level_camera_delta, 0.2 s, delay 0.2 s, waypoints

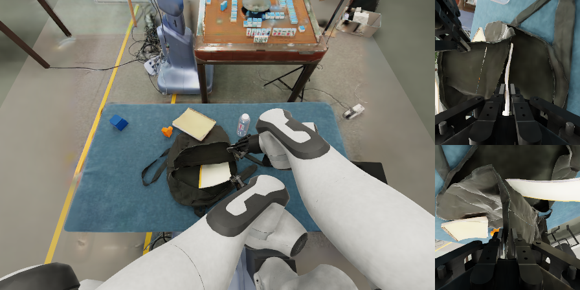R 53 687 276, -73 67 13, -43 -30 -85, 10. L 57 701 141, -41 67 61, 39 74 -55, 6. Camera 890, -1 92 39, 100 1 0

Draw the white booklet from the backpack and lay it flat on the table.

R500500500500500500490 L490496494499500501495
